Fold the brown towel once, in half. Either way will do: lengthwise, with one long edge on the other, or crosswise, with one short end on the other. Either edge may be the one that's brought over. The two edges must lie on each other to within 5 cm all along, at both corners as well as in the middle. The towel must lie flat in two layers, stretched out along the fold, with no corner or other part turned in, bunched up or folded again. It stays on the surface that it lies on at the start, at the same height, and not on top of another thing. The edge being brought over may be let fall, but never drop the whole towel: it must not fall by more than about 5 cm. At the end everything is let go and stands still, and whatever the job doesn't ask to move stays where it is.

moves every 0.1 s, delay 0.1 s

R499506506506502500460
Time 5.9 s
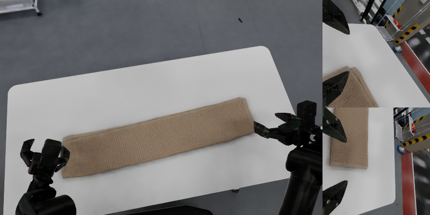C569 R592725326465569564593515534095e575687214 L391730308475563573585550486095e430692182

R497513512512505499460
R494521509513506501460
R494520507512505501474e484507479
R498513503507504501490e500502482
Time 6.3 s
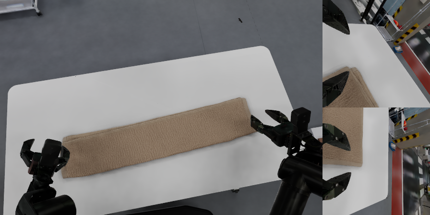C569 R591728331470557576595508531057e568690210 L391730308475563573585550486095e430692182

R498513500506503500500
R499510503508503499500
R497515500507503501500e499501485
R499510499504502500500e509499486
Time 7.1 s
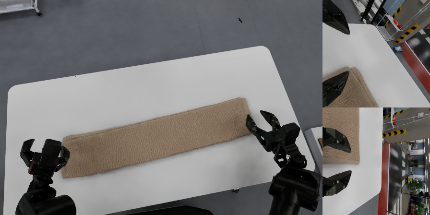C569 R590735333478542588597502524051e566691201 L391730308475563573585550486095e430692182

R500509498504501499500
R499509498
R499505499
R499502500e508498496
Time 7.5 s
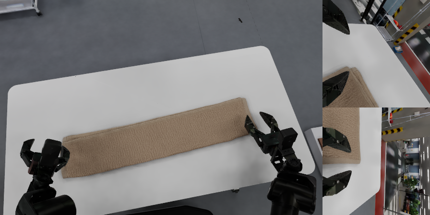C569 R590737333479538590597500523051e569691198 L391730308475563573585550486095e430692182

Re508498496
R500502498
hold
hold
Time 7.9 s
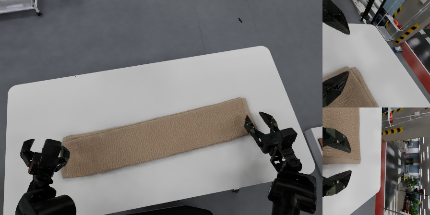C569 R590737333479538590597500522051e571690198 L391730308475563573585550486095e430692182

hold
R499503500
R500505500
R500507500
R500503501e515495497
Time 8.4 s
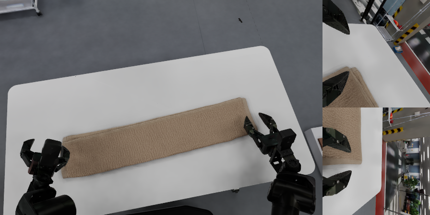C569 R590739333479538590597500522051e571690198 L391730308475563573585550486095e430692182

R500503501e518494496
R500506499
R500509499
R500505500
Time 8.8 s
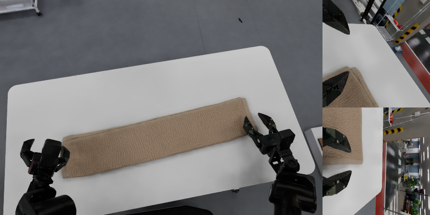C569 R590741333479538590597500522051e575689197 L391730308475563573585550486095e430692182

R500503501e511496499
R500504501e512496500
R500508499
R500506499
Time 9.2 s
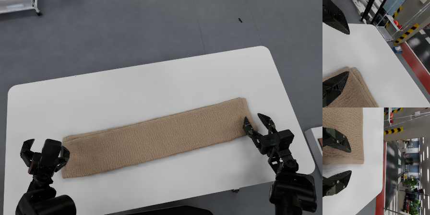C569 R590743333479538590597500522051e578688198 L391730308475563573585550486095e430692182

R500504501
R500504501
R500506501e508497502
R500504500e509496501
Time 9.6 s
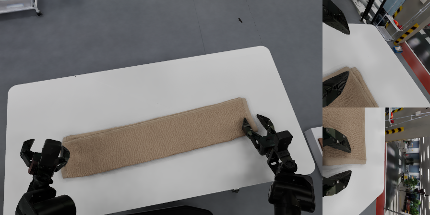C569 R590745333479538590597500522051e578688198 L391730308475563573585550486095e430692182

R500505499
R500507499
R500508500
R500500500500500500500
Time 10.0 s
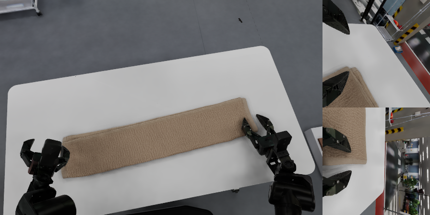C569 R590745333479537591597500522051e579687199 L391730308475563573585550486095e430692182

R500500500
hold
hold
R501501499500500500460
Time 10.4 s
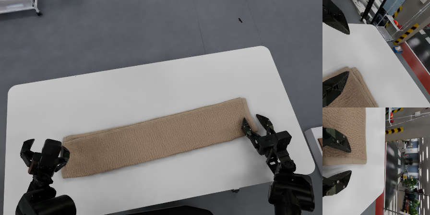C569 R590746334479537591597500522051e579687199 L391730308475563573585550486095e430692182

R501500499500500500460
R501501498500500500460
R501501498500500500475
R500501497499500500488
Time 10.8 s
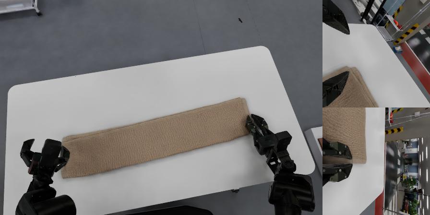C569 R590745333479536591597500522011e580687199 L391730308475563573585550486095e430692182

R500500497499500500491e507497497
R500500498500500500492e507497497
R500500499500500500492
hold
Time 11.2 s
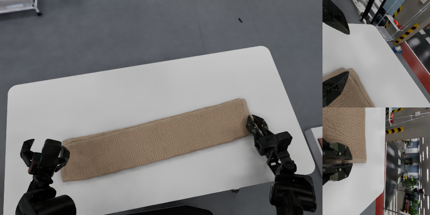C569 R590745333479537591597500522010e581687198 L391730308475563573585550486095e430692182

hold
hold
R503477505502500493492
R506454511504499486492
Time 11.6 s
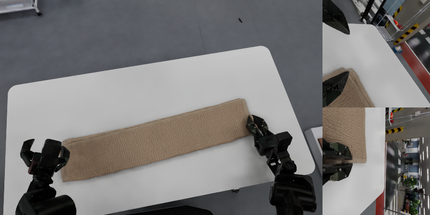C569 R591745333480538590598499522010e582686198 L391730308475563573585550486095e430692182

R507437516507498483492
R508438515507499483492
R507439514506499483492
R507438515506499482492
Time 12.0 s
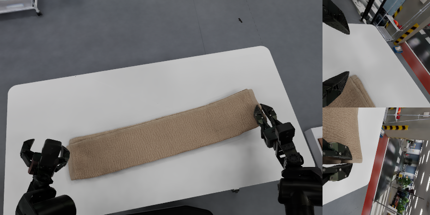C569 R593724338487536593594476522010e587683194 L391730308475563573585550486095e430692182

R508437515507499482492e512493505
R507438515506499483492e511493508
R507438515506500484492
R506434517507499483492
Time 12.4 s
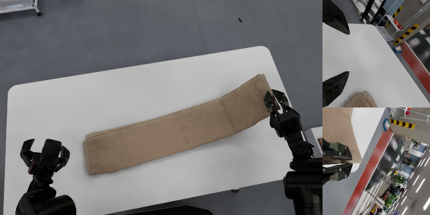C569 R597701343495532595585452521010e593680196 L391730308475563573585550486095e430692182

R507436516507499483492
R506436516507499482492
R505437515506499482492
R505437515506499483492
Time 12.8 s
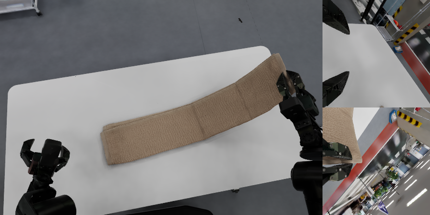C569 R600678349502526597571431517010e601673202 L391730308475563573585550486095e430692182

R505436515506499483492
R505437515506499483492
R502459509504499489492e508488513
R500484503502499496492e500499505
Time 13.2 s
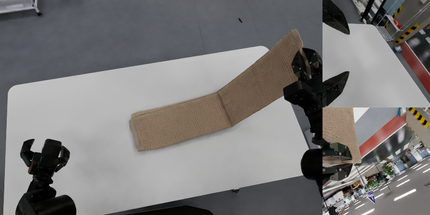C569 R603655354506518598553416513010e609665209 L391730308475563573585550486095e430692182

R499498500
hold
hold
hold
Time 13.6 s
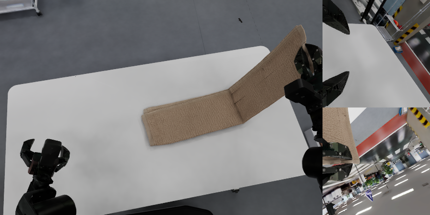C569 R603653354506517598551415512010e609665210 L391730308475563573585550486095e430692182

R486495496501500498492
R473491491502500495492
R462487489502498493492
R473491493501498495492
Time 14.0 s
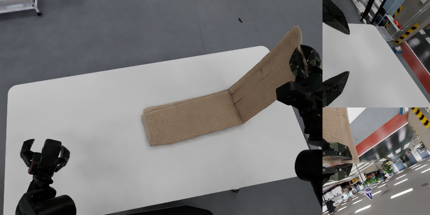C569 R597651352507516598548413511010e609665210 L391730308475563573585550486095e430692182

R473492493502499495492
R470492491502500494492
R460490489502498493492
R473492493502498495492
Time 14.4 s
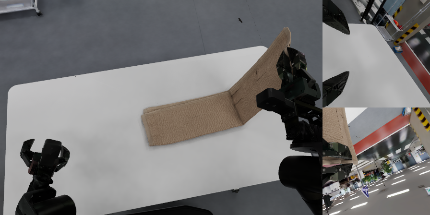C569 R586649349508515599541409510010e609663212 L391730308475563573585550486095e430692182

R472495493502498495492
R469497491503500494492
R460497490503499493492
R471497493502498495492
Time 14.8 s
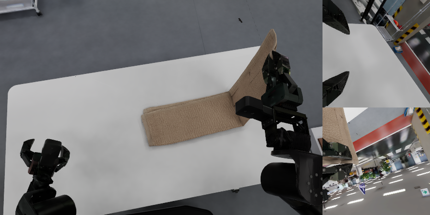C569 R575648346508512599534406508010e609662217 L391730308475563573585550486095e430692182

R472500494502498495492
R470505492502500494492e489506516
R461508491502499494492e484509520
R471506494501498497492
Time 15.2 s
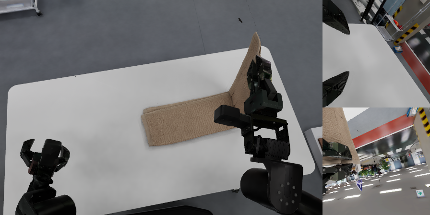C569 R563650343509509599526404506010e607662223 L391730308475563573585550486095e430692182

R474510495501498497492
R473513493502500495492
R466519492501499494492
R475512495501499496492e481518501
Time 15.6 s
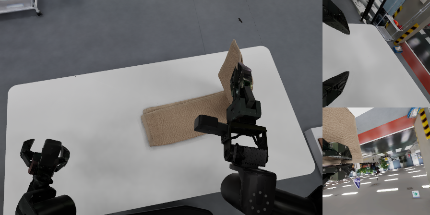C569 R552655340508507599520402505010e601666228 L391730308475563573585550486095e430692182

R478514496501499497492e479523493
R478521494501500496492
R472527492500499495492
R480518495501499497492e482517491
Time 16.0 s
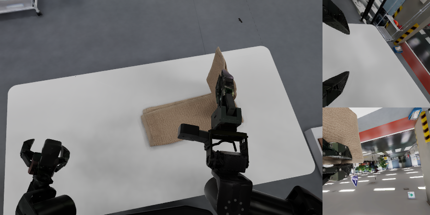C569 R543661338508505600514401504010e593673228 L391730308475563573585550486095e430692182

R482518495501499498492e481520485
R483524494501500497492
R478531493500500497492
R484521495
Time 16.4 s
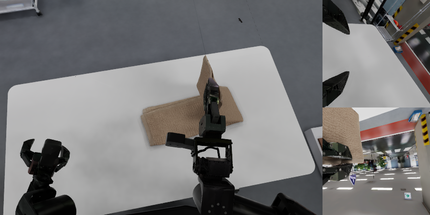C569 R535670337507503600510401503010e586680224 L391730308475563573585550486095e430692182

R484520495501500498492e482514484
R483523495502500497492e479516481
R480534493
R487521495
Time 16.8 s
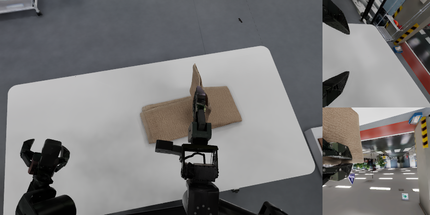C569 R528680335507502600507400501010e578685220 L391730308475563573585550486095e430692182

R483521494
R480523494500499501492
R475531492498499502492
R484520494e482508488
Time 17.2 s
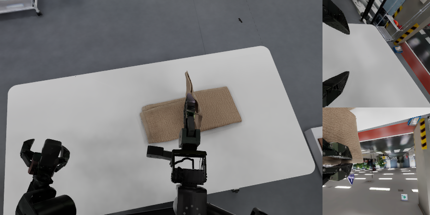C569 R521689333506502600507400502010e571688216 L391730308475563573585550486095e430692182

R480518493499500504492e479507488
R478519493499500506492
R471524491497500507492
R481516493498500505492
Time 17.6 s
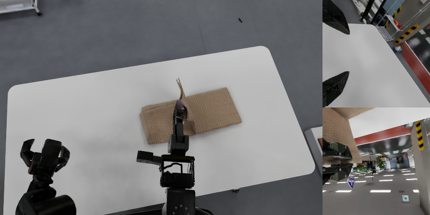C569 R512697330506504600513401504010e563691212 L391730308475563573585550486095e430692182

R480516493497500506492
R477519493497500508492
R470524491496500510492
R482518494497500507492e488500501
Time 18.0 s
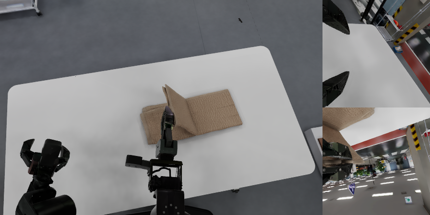C569 R502704328505508600523403507010e555692209 L391730308475563573585550486095e430692182

R485520494497500508492e492500503
R482522495497500509492
R477528493496500511492
R486519495497501507492
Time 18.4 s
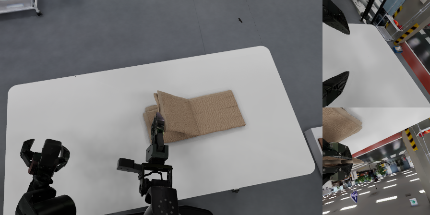C569 R494713325503513599535407511010e549693208 L391730308475563573585550486095e430692182

R491523495497501507492e496500502
R489528496497501509492e498499504
R487532496496500509492
R492522498497500507492
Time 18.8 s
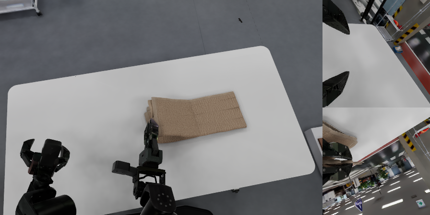C569 R488724323502518598547413515010e546692207 L391730308475563573585550486095e430692182

R496520498498500506492
R497519498498500505492e505499509
R498519498498501504492e506499512
R498512501499500503492
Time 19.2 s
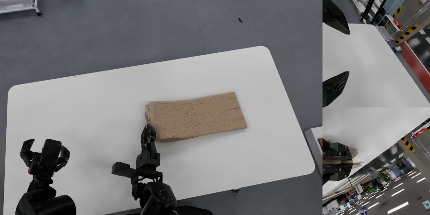C569 R486732322500522598555418518010e545692207 L391730308475563573585550486095e430692182

R498510500
R499508500500500502492
R499507500e506499511
R499506499499500502492e508499514
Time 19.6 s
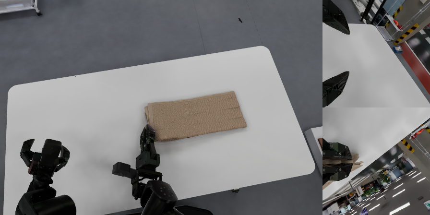C569 R485736322499523597558420519010e546692209 L391730308475563573585550486095e430692182

R499504501
R499504501500500502492
R499505500
R500504500e503499507
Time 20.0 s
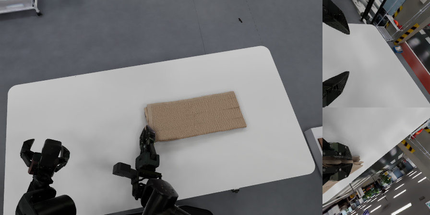C569 R484739322498523597559422520010e547692213 L391730308475563573585550486095e430692182

Re504499507
hold
hold
R500499500500500500528
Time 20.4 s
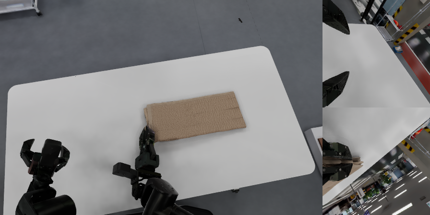C569 R484739322498523597560423520010e548692214 L391730308475563573585550486095e430692182

R499499500500500500528
R495496497500500500524
R490494494500500500510e499498508
R482482487e498499506
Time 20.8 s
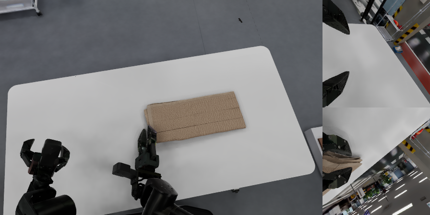C569 R483739321499524597560422520034e547692214 L391730308475563573585550486095e430692182

R479471484
R483459478
R489451474
R494468483
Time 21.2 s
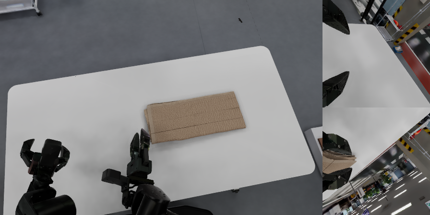C569 R478727314499524597559422520036e546692214 L391730308475563573585550486095e430692182

R497489494
hold
hold
hold
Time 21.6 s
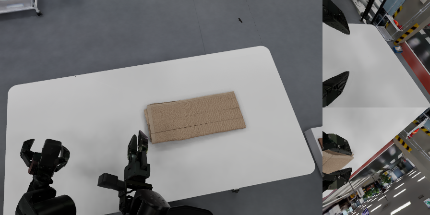C569 R477722311499523597560422520036e547692212 L391730308475563573585550486095e430692182

hold
hold
hold
hold
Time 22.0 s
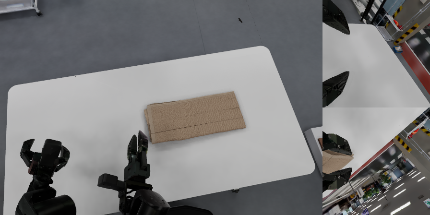C569 R476722311498524597560422520036e547692212 L391730308475563573585550486095e430692182

hold
hold
hold
hold
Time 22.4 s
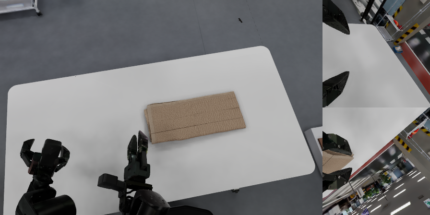C569 R476722311498524597560422520036e547692212 L391730308475563573585550486095e430692182

hold
hold
hold
hold
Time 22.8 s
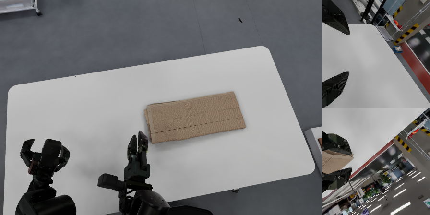C569 R476722311498524597560422520036e547692212 L391730308475563573585550486095e430692182

done
